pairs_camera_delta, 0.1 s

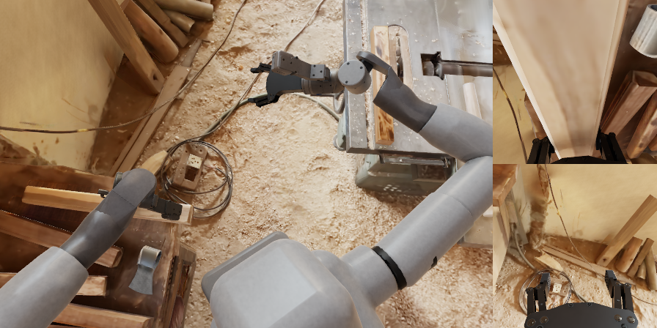R 19 -203 855, -87 -6 49, 9 -99 4, 71. L -333 115 879, -41 25 88, -13 94 -32, 45. Camera 1003, 0 -32 -95

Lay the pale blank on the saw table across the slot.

R: position x=-31 y=+72 z=-24 rotation rx=+6.4 ry=-1.0 rz=-18.6 grip=+1 | L: position x=+0 y=+0 z=+0 grip=-45
